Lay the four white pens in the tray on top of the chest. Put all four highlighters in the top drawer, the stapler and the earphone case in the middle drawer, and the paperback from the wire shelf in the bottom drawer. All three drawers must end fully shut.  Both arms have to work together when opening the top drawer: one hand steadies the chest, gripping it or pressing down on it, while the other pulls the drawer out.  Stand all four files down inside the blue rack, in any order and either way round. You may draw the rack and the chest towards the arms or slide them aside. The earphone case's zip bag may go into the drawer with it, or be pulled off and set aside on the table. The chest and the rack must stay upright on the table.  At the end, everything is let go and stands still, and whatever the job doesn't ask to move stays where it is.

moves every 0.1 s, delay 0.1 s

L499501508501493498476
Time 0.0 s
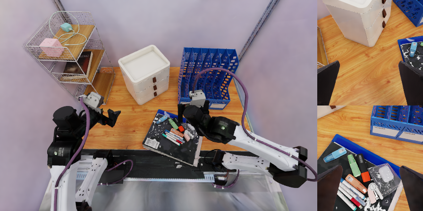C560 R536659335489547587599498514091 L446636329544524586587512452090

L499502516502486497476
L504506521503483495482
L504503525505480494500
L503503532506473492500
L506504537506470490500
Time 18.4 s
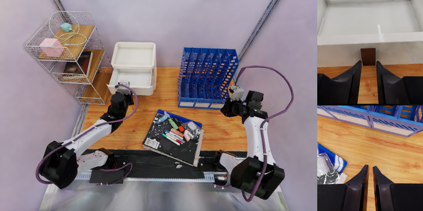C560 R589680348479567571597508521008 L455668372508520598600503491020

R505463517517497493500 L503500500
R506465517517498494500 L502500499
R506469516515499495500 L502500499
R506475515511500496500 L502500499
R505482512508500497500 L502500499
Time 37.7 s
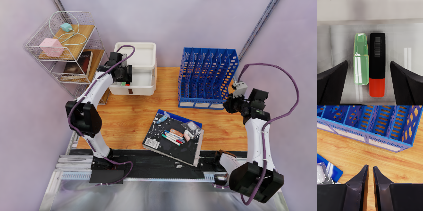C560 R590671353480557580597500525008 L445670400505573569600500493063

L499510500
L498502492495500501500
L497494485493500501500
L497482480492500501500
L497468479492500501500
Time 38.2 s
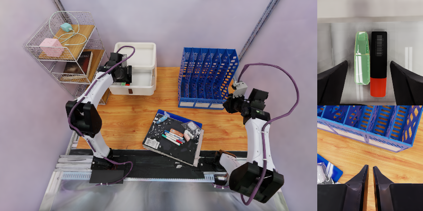C560 R590671353480557580597500525008 L445671398504575566600500494063

L500448482495500501500
L503438483497500500500
L523450482497504500500
L542469480496508500500
L566493473492512500500
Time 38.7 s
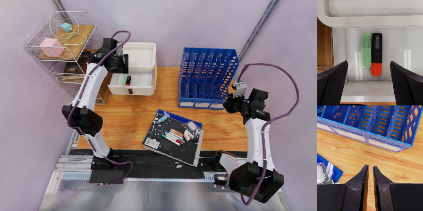C560 R590671353480557580597500525008 L448646396505571571600501491063

L578505471491514499500
L578508470491514499500
L574505469492513499500
L573500472494512499500
L574498474496512499500
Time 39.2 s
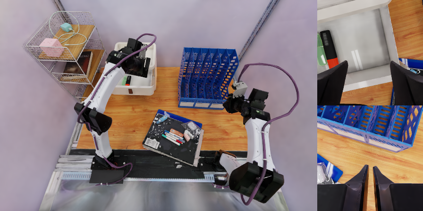C560 R590671353480557580597500525008 L477648388520575564596500470063

L576500474498514497500
L575505474499515496500
L558513472499514496500
L546515475501513495500
L529521475501512494500
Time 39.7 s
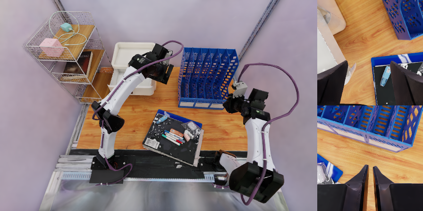C560 R590671353480557580597500525008 L505651380532575558587500451063

L517517472502512493500
L509509469505513491500
L508505469507514489500
L508513465506515490500
L509522464505517490500
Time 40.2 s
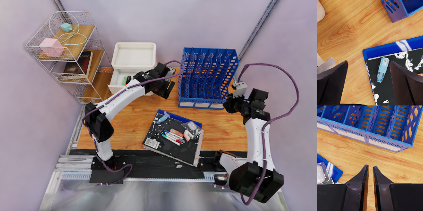C560 R590671353480557580597500525008 L505669366539577550580498440063

L508534460504518491500
L507540457503520492500
L502545459500518494500
L500547462498517496500
L504527477499512496500
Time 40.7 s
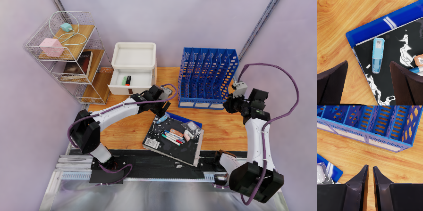C560 R590671353480557580597500525008 L501690351546579540570496428063

L508508488500509495500
L514489497502506493500
L514486498502505493500
L510488496501504495500
L508490495500503496500
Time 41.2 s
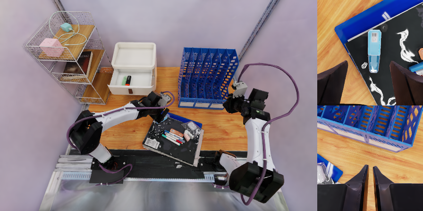C560 R590671353480557580597500525008 L501697347550579536565494424063

L507491495500503497500
L505492496500502498500
L503495498
L501497500
L500498501
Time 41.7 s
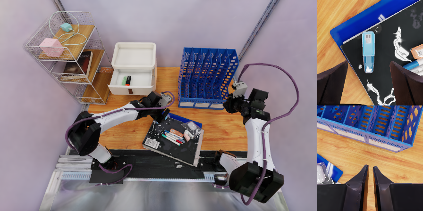C560 R590671353480557580597500525008 L502695346553577535562493422063

L500498501
L500498501
L500498501
hold
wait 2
L498502500
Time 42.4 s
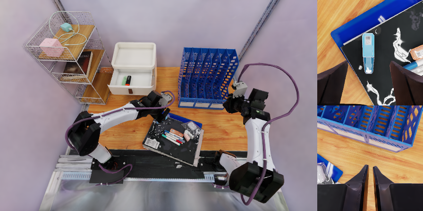C560 R590671353480557580597500525008 L503694346553577535562493422063

L499502500
hold
hold
L506510506502499498489
L512520510503498497489
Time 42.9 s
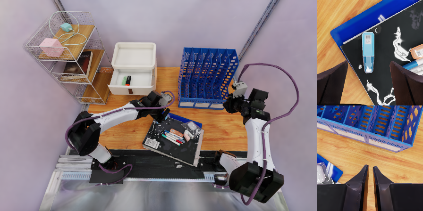C560 R590671353480557580597500525008 L503695346553577535562492422062

L513530510503498497492
L509541506501498500500
L502544501
L499538499498498502500
L498532498
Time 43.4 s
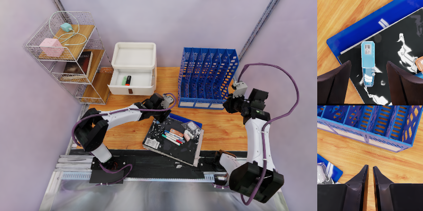C560 R590671353480557580597500525008 L506701348554576537562494422053

L497531496498498502500
L496528496498498502500
L496524496497498502500
L495519497498498501500
L495517497498498501500
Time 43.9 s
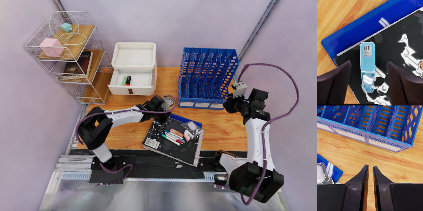C560 R590671353480557580597500525008 L506706348554576537562494422053

L495518497498498501460
L495517496498498502460
L495516497498498502460
L494515496497498503483
L493514494496499503492
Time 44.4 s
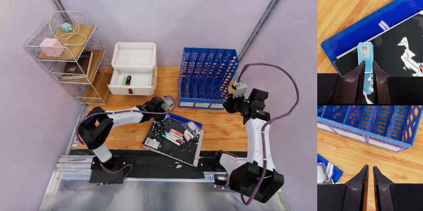C560 R590671353480557580597500525008 L507706349556574538562493422004

L492514493496499504500
L491514493496500505500
L491513493496500505500
L488505491494500507500
L486497489492500509500
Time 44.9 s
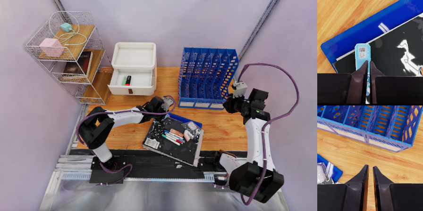C560 R590671353480557580597500525008 L508707349556573539563493422000

L490483494494500507500
L495469500497500504500
L497471501
L500472504
L504472506503500497500
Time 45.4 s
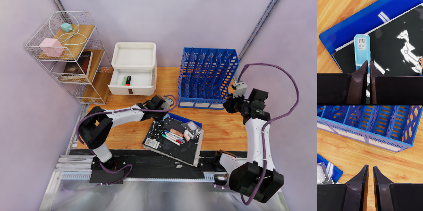C560 R590671353480557580597500525008 L505706346550580533563492423000

L505472508504500496500
L505472508504501496500
L506472508504500495500
L507472508505501495500
L508474509506500494500
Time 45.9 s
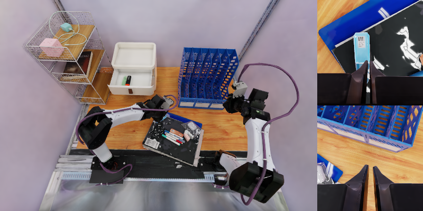C560 R590671353480557580597500525008 L504704346549581532564492423000

L508480509505500495500
L505491506503500497500
L503499504
L501503502
L501503502
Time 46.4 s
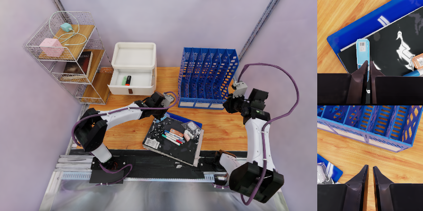C560 R590671353480557580597500525008 L506699348552578535563493423000

L501503502
L501503502
L500503501
L500504500
L499505500
L499505499
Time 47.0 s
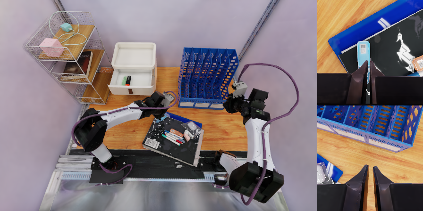C560 R590671353480557580597500525008 L506698348553576537563493423000

L499505499
L499505498
L494496495499501501540
L488486491500501501540
L488485491500501501540
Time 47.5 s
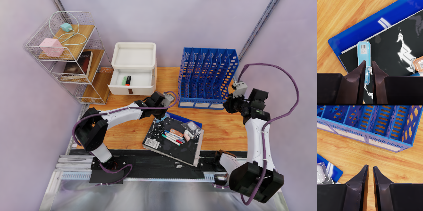C560 R590671353480557580597500525008 L506699349553577536563493423023

L489486491499501500522
L492490492499500500519
L493495492498500501511
L494497492
L495497492
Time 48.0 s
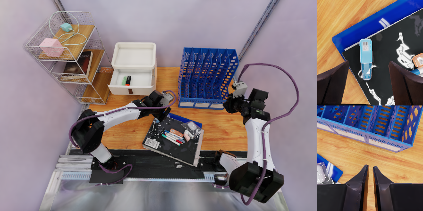C560 R590671353480557580597500525008 L504696348553577537564493423060

L496496493
L498496495
L499498496
L500501497
L500503498
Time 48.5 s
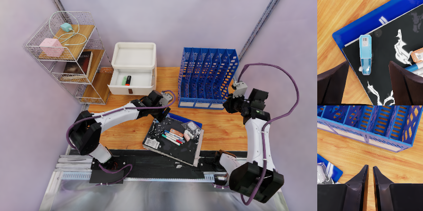C560 R590671353480557580597500525008 L503694347552577536563493423060

L500503498
L501502499
hold
hold
hold
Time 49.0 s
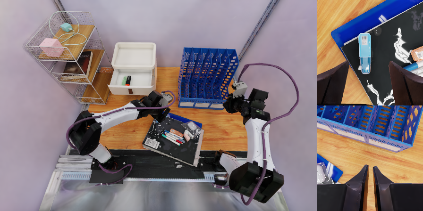C560 R590671353480557580597500525008 L503695346552577536563493423060

L505510507502499498492
L508520513504498497492
L508528513503497497494
L507533512502497499500
L505528510502497499500
L505521509502497499500
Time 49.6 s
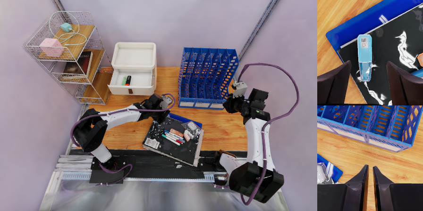C560 R590671353480557580597500525008 L504704347552578536564493423053

L503518508502498499500
L502518506501498500500
L501515505
L501512505
L502507506
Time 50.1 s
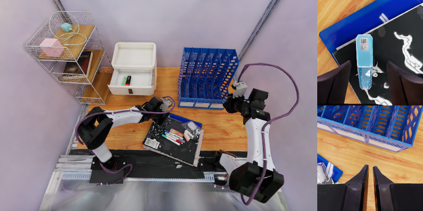C560 R590671353480557580597500525008 L504709347552578535564492423053

L502505507
L501505506502498500460
L501506505501498500460
L500505505501498500460
L499505503501498501477
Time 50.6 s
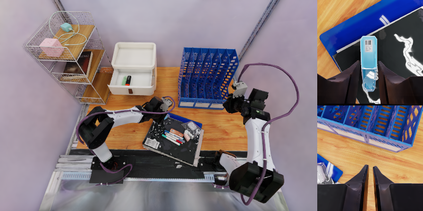C560 R590671353480557580597500525008 L505709348553577537564492424025

L498504501500499501477
L497504500500499502477
L494496497498500504490
L491488495496500505490
L495475500497500503490
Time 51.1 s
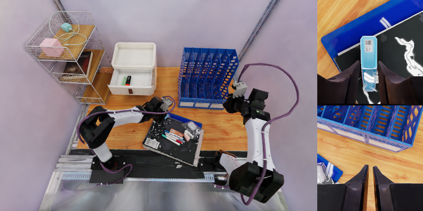C560 R590671353480557580597500525008 L505709349552576538565493424025

L500461505500500501490
L502462506
L504465506503500497490
L504470504503501497490
L503473504503501497490
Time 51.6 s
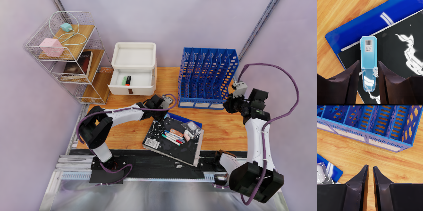C560 R590671353480557580597500525008 L504706349549580535566493425025

L505473505503501496490
L506472507504501496490
L506473507504500496490
L504481505503501497490
L501493501
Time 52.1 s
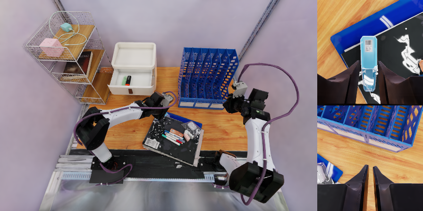C560 R590671353480557580597500525008 L505699350552577538566493425025

L499503498
L499506497
L500506498
L500505499
L501504499
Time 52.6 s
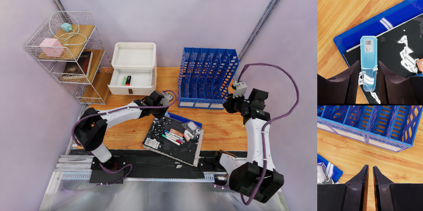C560 R590671353480557580597500525008 L505698350551577538566494425025

L501504499
L501504499
L501504499
L501504499
L500504499
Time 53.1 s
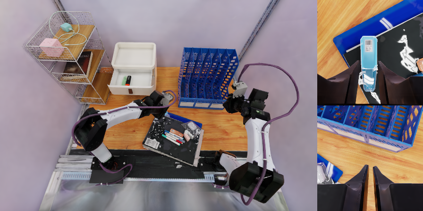C560 R590671353480557580597500525008 L505698350551577538565494424025

L500503500
hold
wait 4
L495488502498496503490
L491477503495492506490
L493455515496487506490
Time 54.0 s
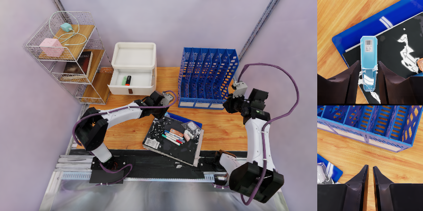C560 R590671353480557580597500525008 L505698350550578536565493424025

L495440527497482506490
L495437532498479506490
L492443531497479507490
L488453524496480507490
L487459520495481508490
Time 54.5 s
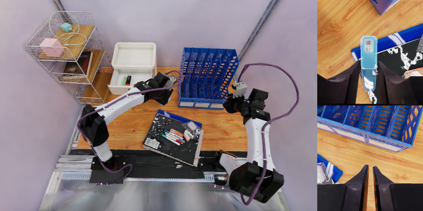C560 R590671353480557580597500525008 L509673363545577546576495435025

L485464517495482507490
L485466516496483507490
L480471514496484507490
L475474513496484507490
L473476517498484505490
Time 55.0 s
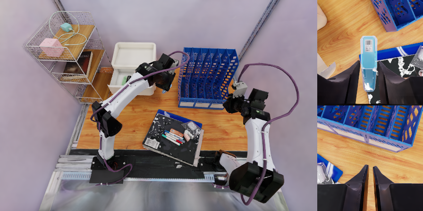C560 R590671353480557580597500525008 L511656373536577552585496447025

L473477520501484503490
L461481523503482501490
L449484524504481500490
L431491524501479503490
L420486525500478503490
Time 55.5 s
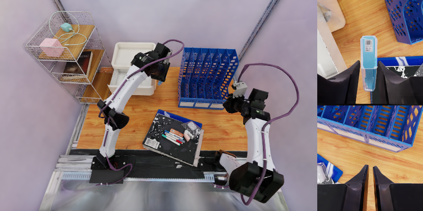C560 R590671353480557580597500525008 L499653385524578557593498463025

L418476526504478501490
L417474523506479500490
L424477517505481501490
L431479512505483501490
L456479507506488501490
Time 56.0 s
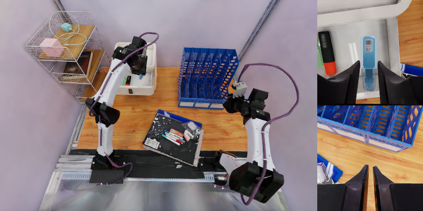C560 R590671353480557580597500525008 L472652396509579561599499486025

L476482500505493501490
L491481496505497501490
L497481494505499500490
L497481494505499501490
L497481494505499501490
L497482494505499501490
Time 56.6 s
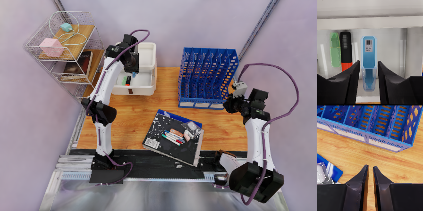C560 R590671353480557580597500525008 L463651398505578562600500493025

L498486495504499500490
L499494497
L500502501
L501507503
L502508503
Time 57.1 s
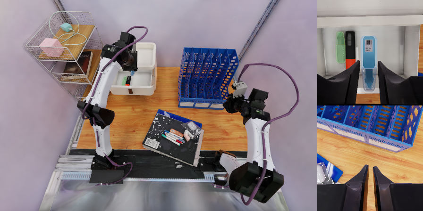C560 R590671353480557580597500525008 L462645396504575566600500494025

L502508503
L502508503
L502508502
L501507502
L501507502
L501505502
L501503501
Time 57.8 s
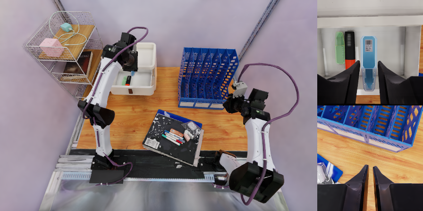C560 R590671353480557580597500525008 L462647397504575565600501494025

hold
L500498499
L500497499
L500497499
L500497499
L500497499
L500497499
L500497499
L500498499
L500509496495500500490
L499521492489500501490
L499530493486500501490
L499538495483500501490
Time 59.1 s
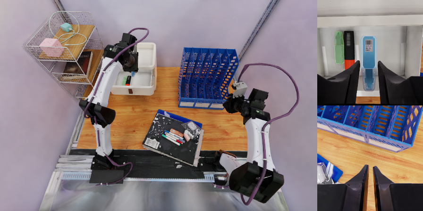C560 R590671353480557580597500525008 L462648397503577563600501494025

L499540501485500501490
L500536507488500500490
L499528513494499499490
L499521519500499498490
L498513519507499497490
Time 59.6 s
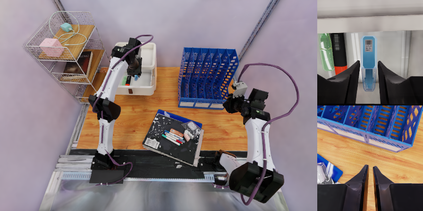C560 R590671353480557580597500525008 L465661399503585553600501492025

L499509520513499496490
L498503514517499496490
L499485514524499495490
L496492504521499497490
L493504496516499499490
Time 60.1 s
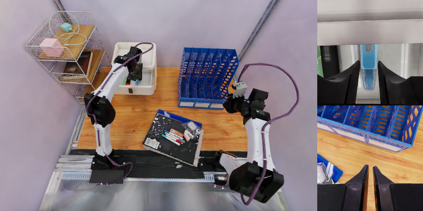C560 R590671353480557580597500525008 L465672400504581558600500493025

L493503497512499500490
L494499500508499501490
L496498502504500502514
L496498501503500502513
L497498500502500502512
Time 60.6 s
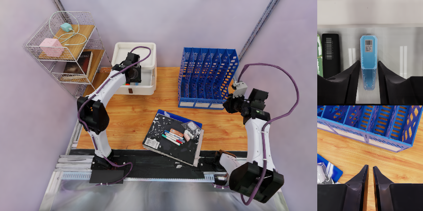C560 R590671353480557580597500525008 L463673400505575566600499494031

L496499499
L497498498
L498497498
L499495499
L497487492499501501500
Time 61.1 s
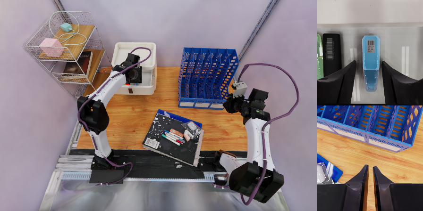C560 R590671353480557580597500525008 L463674400503575567600500494037

L496482484496500502500
L495470480494500502500
L495458478493500502500
L501443482496501501500
L506440484497502501500
